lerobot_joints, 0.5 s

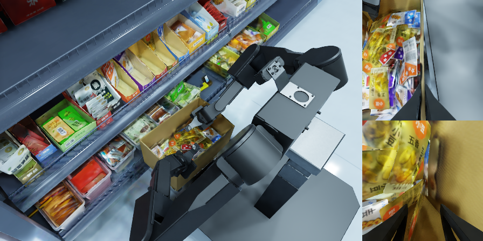R joints -51 20 111 -86 -27 -14 63, 382 -75 290, 44 -9 -89, 89 -10 45, 46. L joints 20 -53 -59 106 24 -44 -25, 227 149 370, -4 -61 -79, -99 11 -3, 5. Camera -86 559 1455, 38 -42 -83, -74 -67 0
{"right_j1.pos": -51.4, "right_j2.pos": 20.5, "right_j3.pos": 110.8, "right_j4.pos": -85.7, "right_j5.pos": -27.3, "right_j6.pos": -13.8, "right_j7.pos": 63.5, "right_grip.pos": 46, "left_j1.pos": 20.0, "left_j2.pos": -53.4, "left_j3.pos": -59.5, "left_j4.pos": 105.6, "left_j5.pos": 24.4, "left_j6.pos": -44.4, "left_j7.pos": -24.8, "left_grip.pos": 5}

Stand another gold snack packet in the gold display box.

{"right_j1.pos": -48.3, "right_j2.pos": 19.9, "right_j3.pos": 114.1, "right_j4.pos": -88.0, "right_j5.pos": -17.8, "right_j6.pos": -21.4, "right_j7.pos": 67.1, "right_grip.pos": 45, "left_j1.pos": 20.0, "left_j2.pos": -53.3, "left_j3.pos": -59.5, "left_j4.pos": 105.5, "left_j5.pos": 24.5, "left_j6.pos": -44.7, "left_j7.pos": -24.2, "left_grip.pos": 0}
